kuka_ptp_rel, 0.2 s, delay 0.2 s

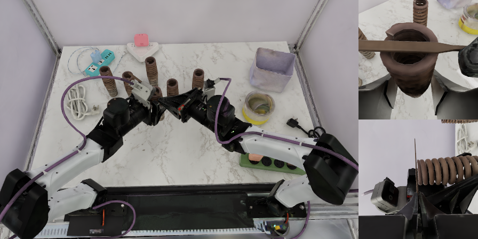R joints 50 82 46 33 1 89, 264 72 270, 64 76 -4, -2 -4 -100, 3. L joints -31 61 30 19 7 2, 300 100 192, 77 -61 -20, -62 -79 0, 47. Camera -184 15 936, 49 1 -87, 2 -100 -1

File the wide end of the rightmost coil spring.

R: PTP_REL {A1 0.09, A2 -8.46, A3 -5.69, A4 -4.72, A5 0.09, A6 -0.04}
R: GRIP(0.0)
L: PTP_REL {A1 -0.22, A2 0.09, A3 -0.08, A4 0.28, A5 -0.34, A6 -0.08}
L: GRIP(2.6)
